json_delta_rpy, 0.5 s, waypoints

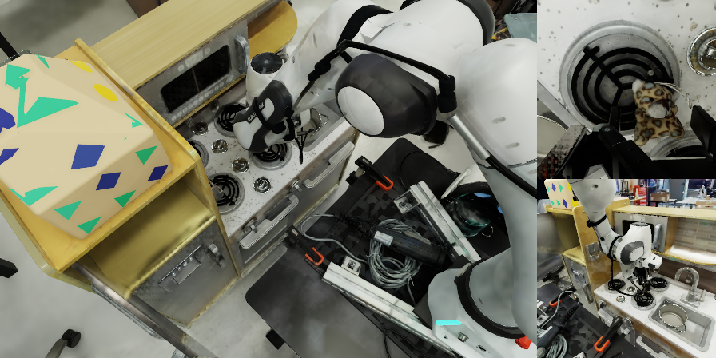R 641 -18 60, 8 0 -100, 55 83 5, 64. Camera 191 364 976, 33 -30 -89, -68 -74 0

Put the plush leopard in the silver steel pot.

{"arm": {"position": {"x": 5.7, "y": -0.6, "z": -26.8}, "rotation": {"roll": 0.1, "pitch": -1.5, "yaw": -0.8}, "grip": 0.76}}
